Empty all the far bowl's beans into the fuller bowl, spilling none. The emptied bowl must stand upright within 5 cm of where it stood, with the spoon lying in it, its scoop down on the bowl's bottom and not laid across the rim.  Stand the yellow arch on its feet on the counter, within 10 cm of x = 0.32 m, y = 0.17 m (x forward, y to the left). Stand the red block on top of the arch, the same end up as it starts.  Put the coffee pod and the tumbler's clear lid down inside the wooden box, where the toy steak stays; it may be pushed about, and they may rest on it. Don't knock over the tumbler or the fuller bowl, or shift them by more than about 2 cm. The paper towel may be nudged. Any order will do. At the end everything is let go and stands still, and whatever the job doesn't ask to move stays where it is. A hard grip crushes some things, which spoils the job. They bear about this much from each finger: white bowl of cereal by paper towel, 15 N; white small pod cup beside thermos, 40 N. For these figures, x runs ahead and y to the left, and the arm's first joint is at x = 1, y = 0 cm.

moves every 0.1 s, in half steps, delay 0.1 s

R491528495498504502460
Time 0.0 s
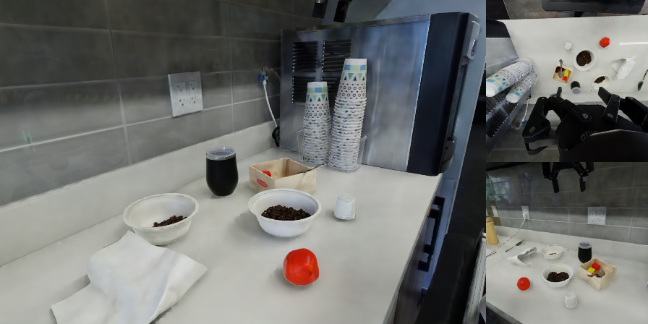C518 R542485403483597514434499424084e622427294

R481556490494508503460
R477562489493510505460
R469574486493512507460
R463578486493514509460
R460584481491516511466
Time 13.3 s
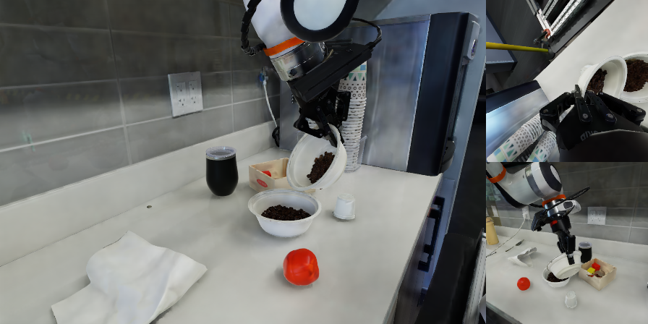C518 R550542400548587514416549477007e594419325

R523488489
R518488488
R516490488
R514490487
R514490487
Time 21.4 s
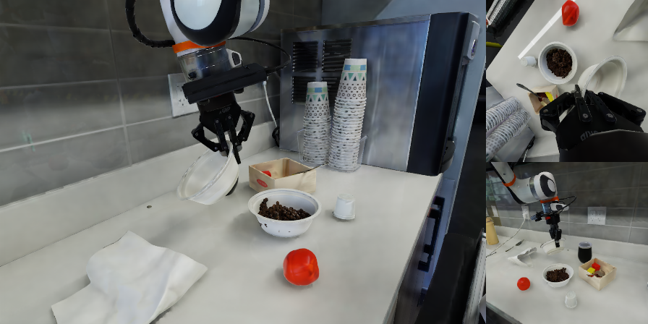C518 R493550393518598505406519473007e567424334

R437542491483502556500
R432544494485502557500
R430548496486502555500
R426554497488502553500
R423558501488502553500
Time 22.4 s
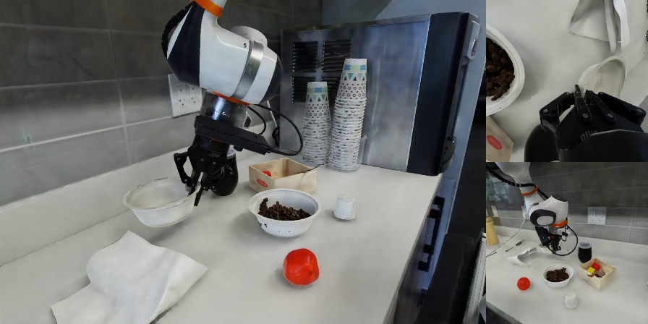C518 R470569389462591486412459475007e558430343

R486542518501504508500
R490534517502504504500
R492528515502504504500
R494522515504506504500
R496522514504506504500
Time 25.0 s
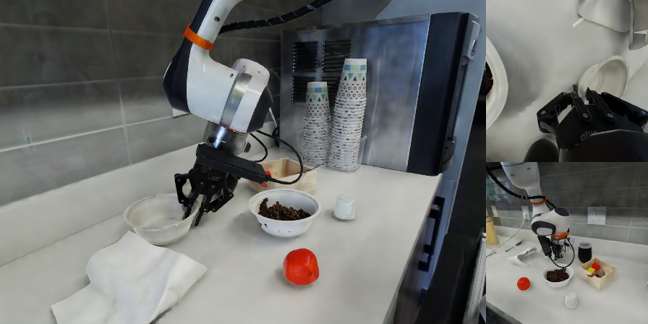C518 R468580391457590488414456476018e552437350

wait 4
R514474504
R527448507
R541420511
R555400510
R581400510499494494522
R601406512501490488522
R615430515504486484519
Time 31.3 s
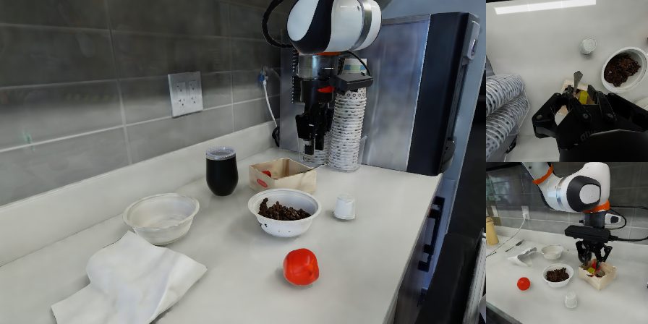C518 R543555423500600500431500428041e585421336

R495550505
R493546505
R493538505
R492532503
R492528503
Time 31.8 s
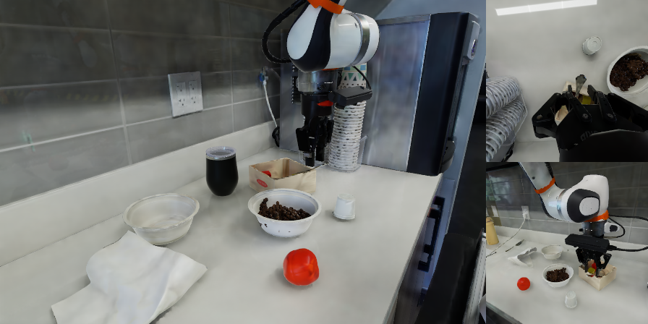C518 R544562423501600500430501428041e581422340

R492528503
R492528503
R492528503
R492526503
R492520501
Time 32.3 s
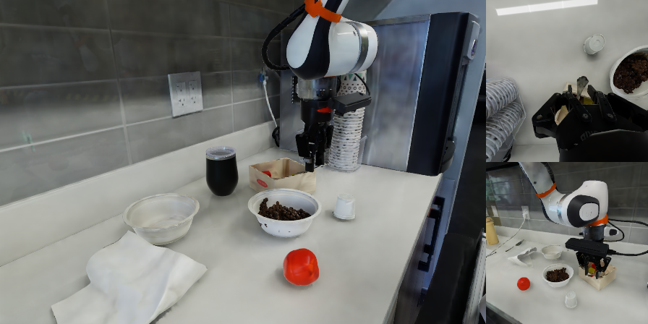C518 R544565423502600500430501428041e580423342

R492514501
R492510503
R492508503
R492508503
R494508501
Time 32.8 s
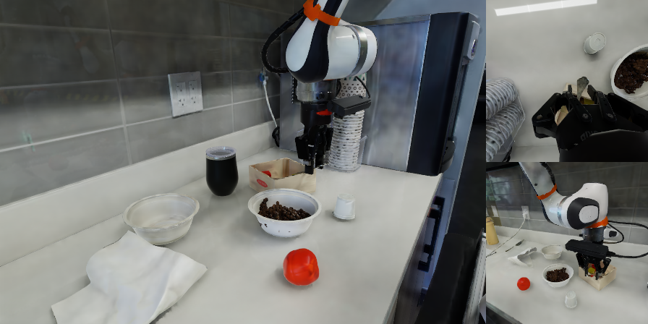C518 R543566423501600500429501429041e579423343

R496506502
R498504504
R498500504
R498498504
R498498504
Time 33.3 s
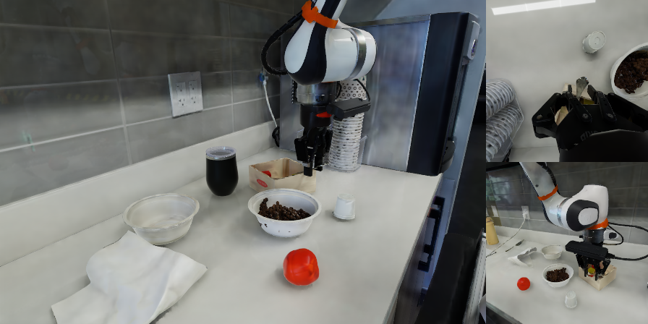C518 R543567423500600499429499429041e578424344

hold
hold
hold
hold
hold
R502500498500502500460
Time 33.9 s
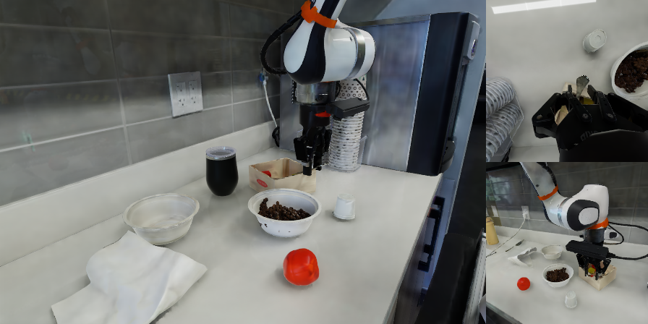C518 R542567424500600500430500429041e578424344

R502500498500502500460
R502498498500502500463
R502498498500502500472
R502498498500502500480
R502498498500502500482
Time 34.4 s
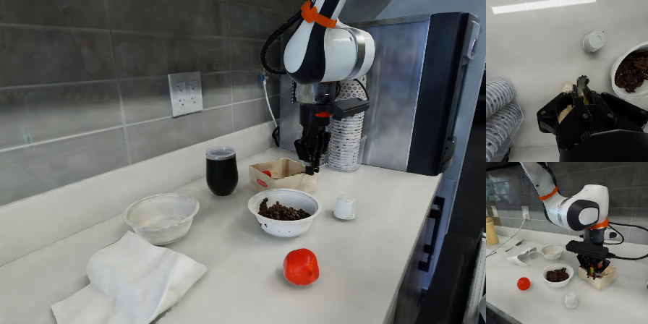C518 R542567424500600500430499429018e578424344

R502498498500502500482
R502498498500502500482
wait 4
R513480495
R523460491
R525420489
R524384487
R509364471500490498490
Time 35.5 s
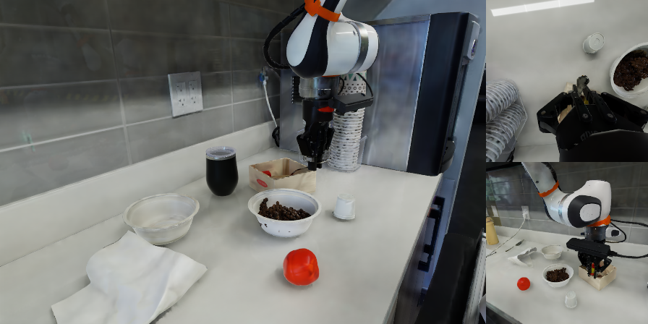C518 R544563424499600499428499431018e581423341

R499360456502484498490
R479398439502478496490
R465440423502472496490
R456478414503468494490
R470498432503472494490
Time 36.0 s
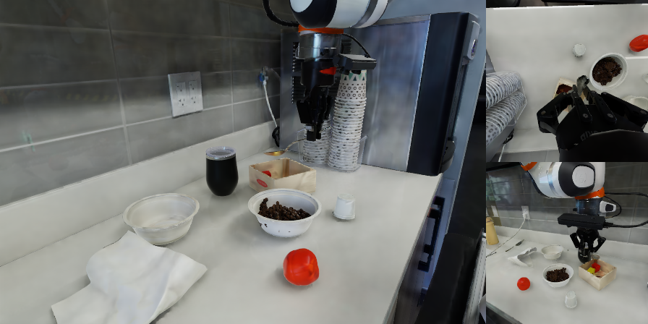C518 R540544416497600498435497424018e591419327

R467500440503470494490
R462498443505468495490
R451494440504464496490
R463494453504470496490
R457492457504468496490
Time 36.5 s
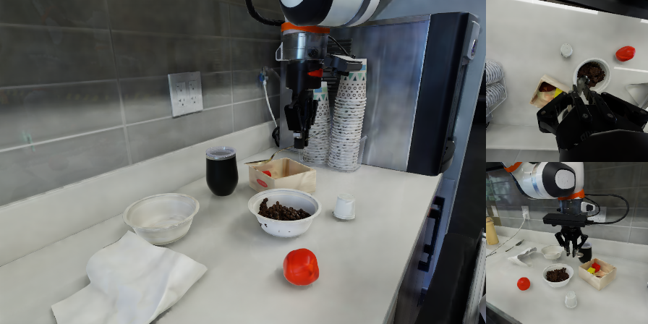C518 R530544403499600497448497415018e592418323

R450494460504464498490
R437494456504460498490
R450494466504468498490
R441494471504468498490
R432494478502466500490
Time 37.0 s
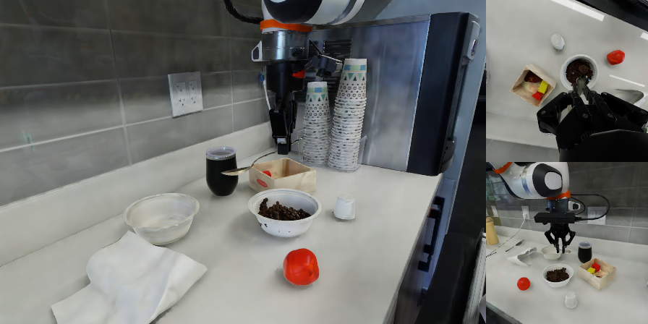C518 R520544394500600498463498407018e591418321

R416496478502462500490
R431498488502470500490
R423502491500468498490
R414504494500466498490
R402504495498464498490
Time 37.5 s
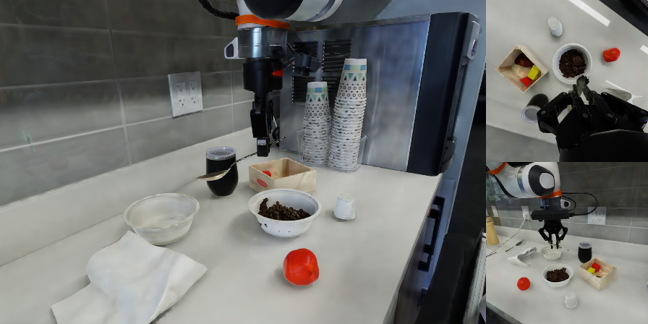C518 R508543389500600500480500402018e588419323

R420506497498470498490
R417510500498470498490
R413512502498468498490
R403512503498466498490
R415540504496472498490
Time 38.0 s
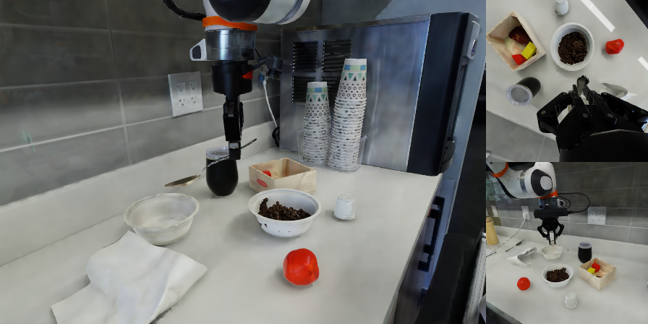C518 R494543387499600501497501400018e580420327

R433566504496478498490
R459562507496484498490
R471566511498488500490
R479562512500490502490
R481558510502492502490
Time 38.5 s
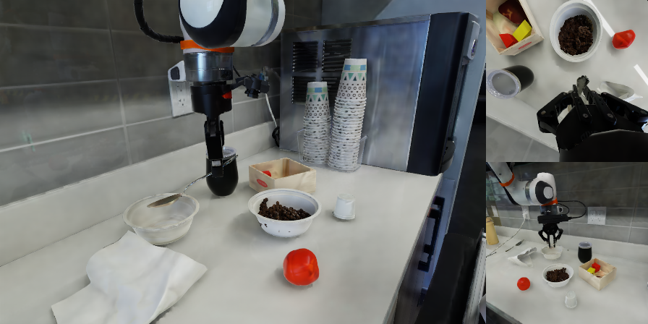C518 R486552387501600499505499400018e570423333

R483546508502492502490
R487542507502494502490
R487534507502494502490
R489530507502494502490
R489528507502494502490
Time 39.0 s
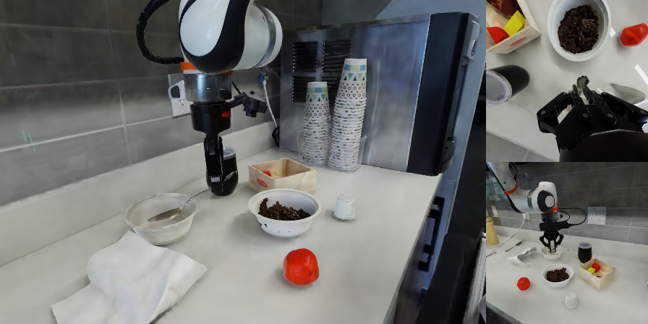C518 R485560387501600499505499400018e565425337

R489526507502494502490
R489526507502494502490
R491526505502494502490
R491522505502494502490
R491516505502494502490
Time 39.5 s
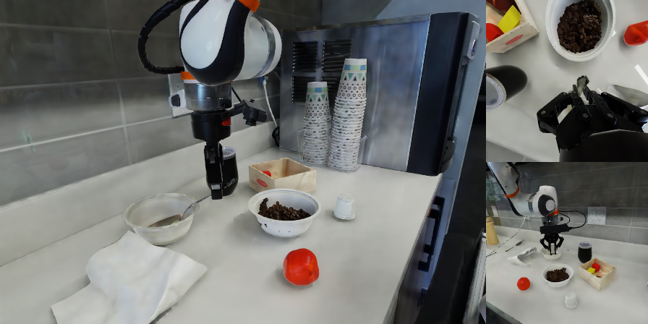C518 R485564387501600498505498400018e563426338

R491512505502494502490
R491508507502494502490
R491506507502494502490
R491506505502494502490
R494504503502494502490
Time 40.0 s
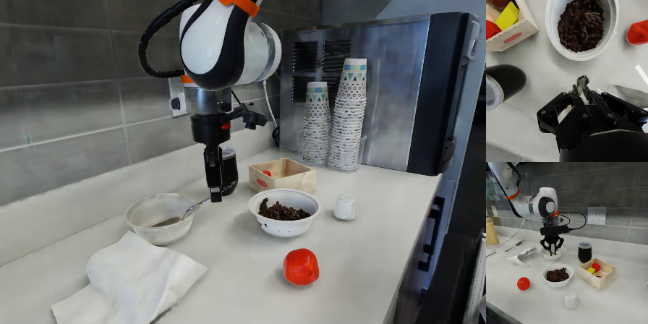C518 R484565388501600499506499400018e562427339

R496502504
hold
hold
hold
hold
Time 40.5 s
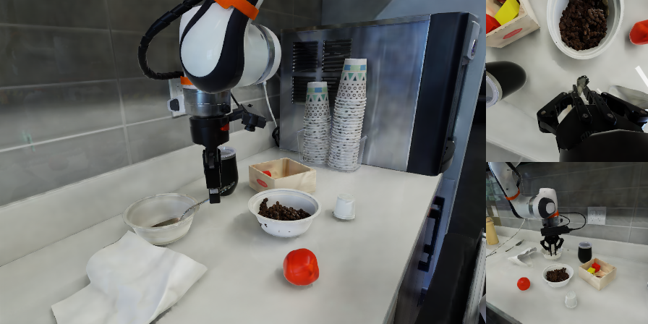C518 R484566388500600499508499400018e562427339

hold
hold
hold
hold
hold
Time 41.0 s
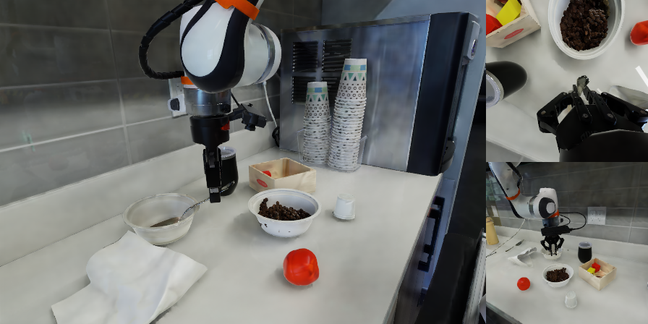C518 R484566388500600499509499400018e562427339

R500500500500500498522
R502500500500500498522
R500500498500502498522
R502502498500502498514
R502502498500502498506
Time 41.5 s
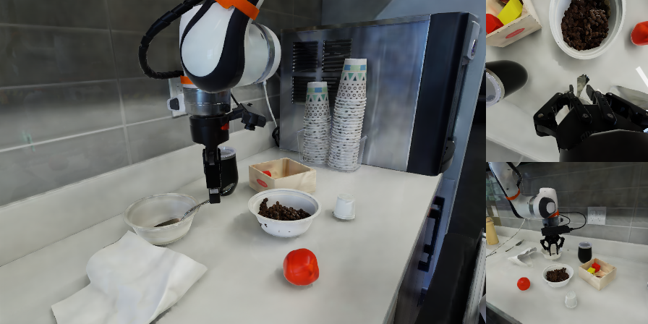C518 R484566388500600500509500400037e562427339

hold
hold
hold
hold
hold
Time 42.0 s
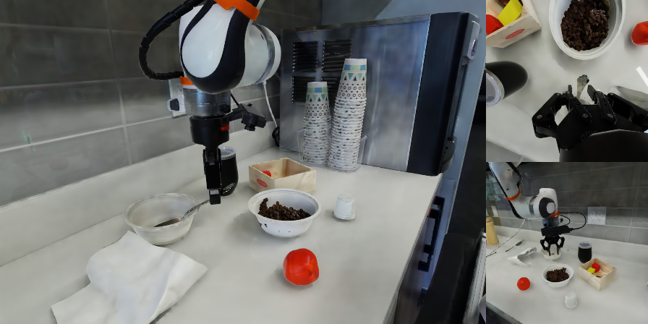C518 R484566388500600500509500400040e562427339

hold
hold
R500468498
R500436498
R509414511500512502488
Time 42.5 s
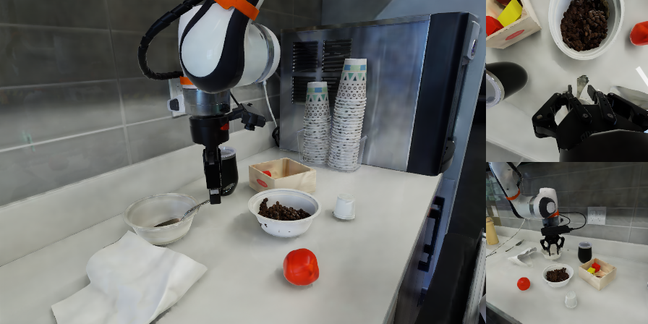C518 R484565389501600500508500400040e562427339

R519404524500522502488
R534428540500536502491
R544456551500544502500
R550484558498550502500
R550498558498552502500
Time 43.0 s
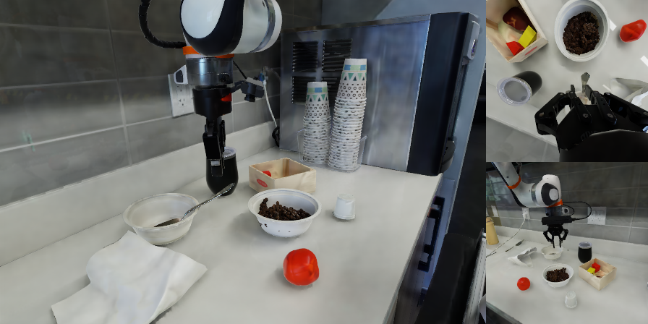C518 R487553395501600501491501400028e568424336

R548506558498552504500
R544512557498552504500
R540518557498552504500
R535524559498554504500
R531526562497554506500
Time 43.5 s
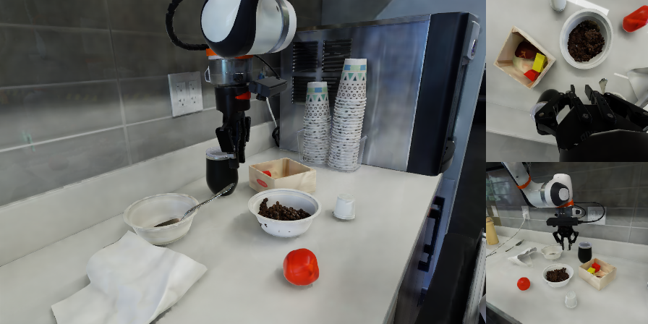C518 R496554407503600501459502409028e569425339

R529528566499554506500
R528528568499554506500
R526528568499554508500
R515520548499538508500
R511520546499534508500
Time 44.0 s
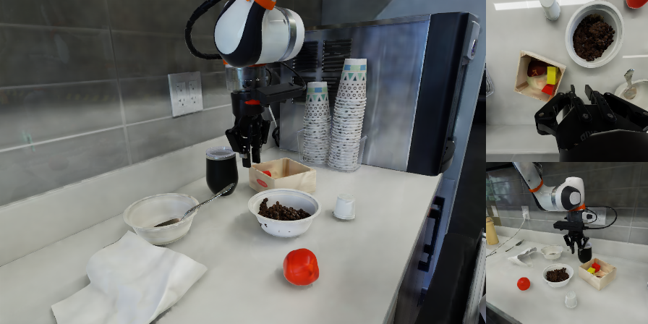C518 R504558418503600500431502427028e567427344

R509518541501532508500
R509516539501532508500
R506514533501526506500
R504512531499522506500
R503510527499520506500
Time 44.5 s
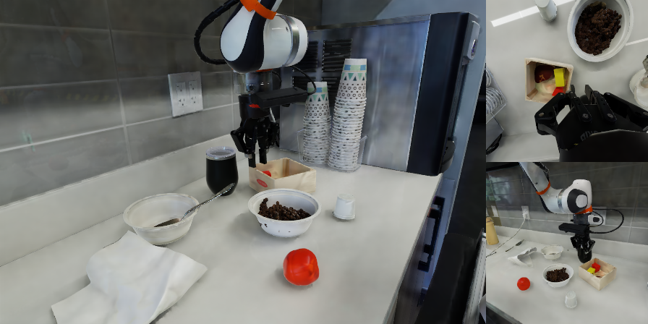C518 R508561424503600500420502441028e566428347

R503510525499518508500
R503510523499518508500
R503510523499516506500
R503510523501516506500
R502508520501514506500
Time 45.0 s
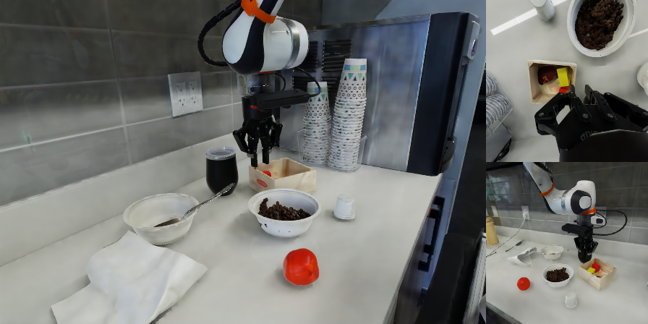C518 R509562428503600499414502449028e565429348

R500508516501510506500
R497506512501508508500
R495504509501506508500
R495504507499504508500
R495504507499504506500
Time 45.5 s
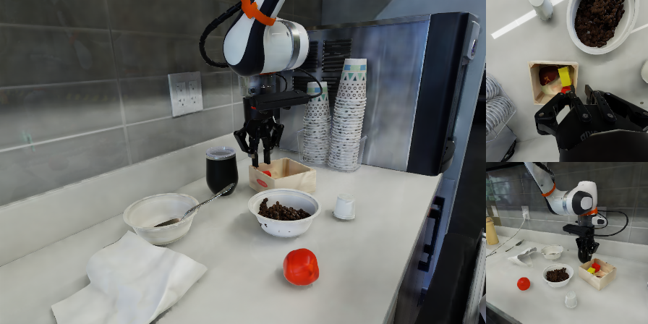C518 R510562429503600499412502453028e565430349

R497504508
R499504506
hold
hold
hold
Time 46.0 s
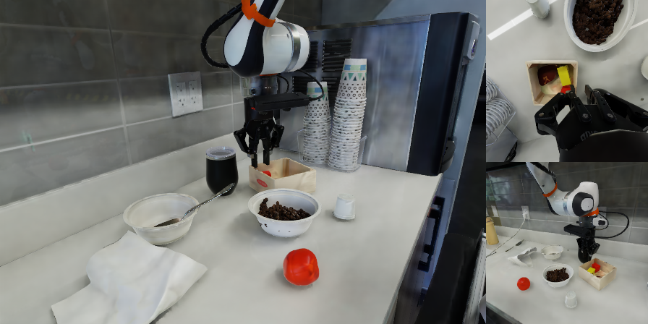C518 R510563430500600499411500455028e564430350

hold
hold
hold
hold
R504514484
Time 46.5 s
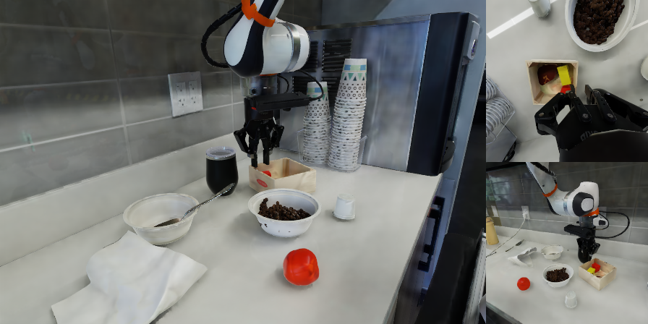C518 R510563430500600499411500454028e564430350

R509528471
R507548471
R503562470
R499560476
R496554481
R493542487
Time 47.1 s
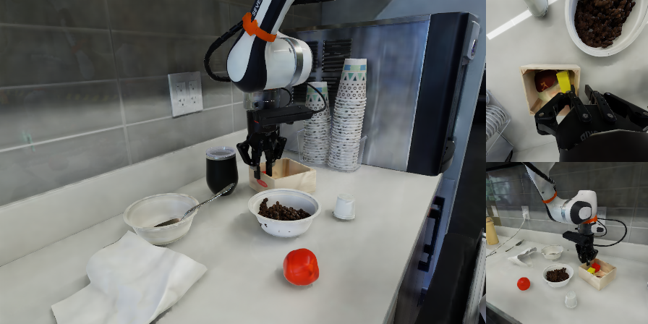C518 R511571428501600499411500454028e562432352

R493534489
R497528490
R499526492
R508518497
R516512502
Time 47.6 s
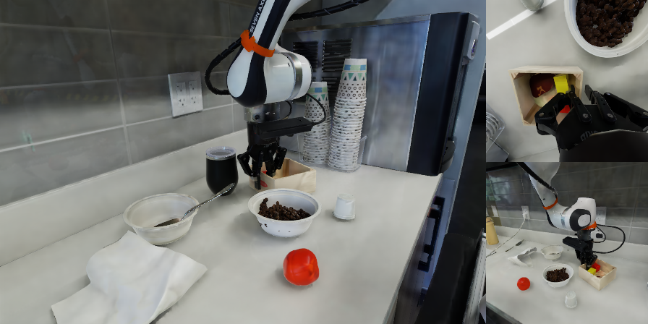C518 R511578427501600499411500454028e559435354

R514506502
R510502499
R505476495
R501450492
R499420490
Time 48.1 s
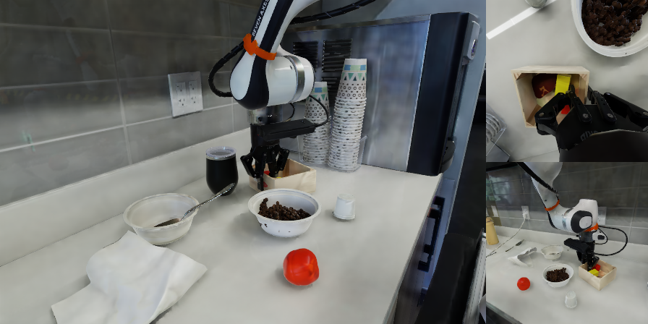C518 R513578429501600499411500454028e560435355

R501394488
R521410496495496505512
R536436504493492507512
R545468507491490509509
R542488503491490507500
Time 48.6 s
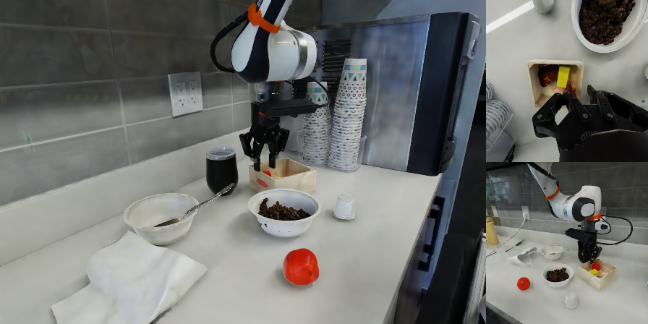C518 R513566431496600499412496452040e565430351

R533498496491492507500
R521498490491492507500
R515498490491492507500
R515498490491492505500
R515498492491494505500
